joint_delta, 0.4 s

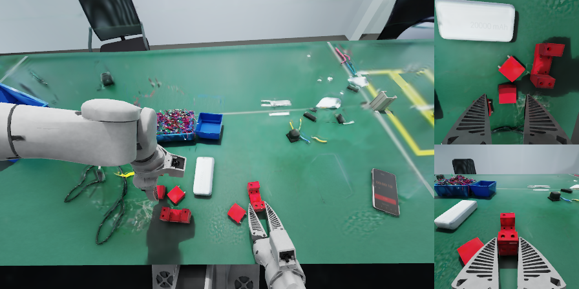R joints -131 -42 2 -142 40 -25 -23, 436 -215 29, 85 14 -50, 17 -99 0, 41. L joints -24 16 124 -93 -53 64 -47, 488 123 66, -1 19 -98, -100 -2 0, 79. Camera 305 -114 630, 53 6 -85, 5 -100 -5

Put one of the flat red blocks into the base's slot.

R500500500500500500500490 L497452525538446512525502
